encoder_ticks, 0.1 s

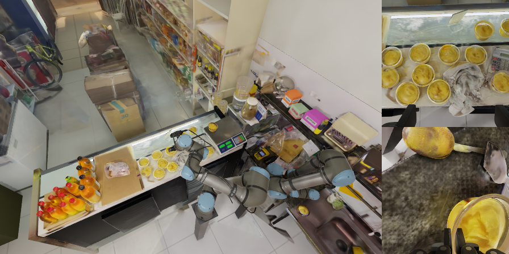R joints -210 -127 -155 12 119 -181, -140 -542 -102, 44 -23 -87, 76 -41 50, 8. L joints -46 -54 -111 -85 73 40, 373 364 425, 48 1 -88, 1 -100 -1, 88. Camera -321 567 1529, 58 -26 -77, -41 -91 0
-339,607,288,2182,3401,-17,8,1523,1436,790,1086,2875,2499,88

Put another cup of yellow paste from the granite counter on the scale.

-338,625,284,2168,3400,-18,8,1523,1436,790,1086,2875,2499,88
